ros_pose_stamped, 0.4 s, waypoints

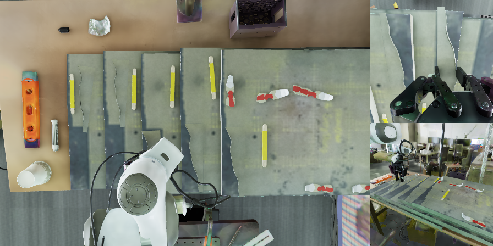R 452 82 142, -1 0 -100, -4 100 0, 38. Camera 614 9 1046, -6 -1 -100, 2 -100 1
pose: {position: {x: 0.4520, y: 0.0816, z: 0.1418}, orientation: {x: 0.019, y: -1.000, z: 0.001, w: 0.003}}
gripper: {position: 0.0380}

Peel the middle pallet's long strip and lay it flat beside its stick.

pose: {position: {x: 0.4519, y: 0.0797, z: 0.1440}, orientation: {x: 0.019, y: -1.000, z: 0.001, w: 0.002}}
gripper: {position: 0.0002}
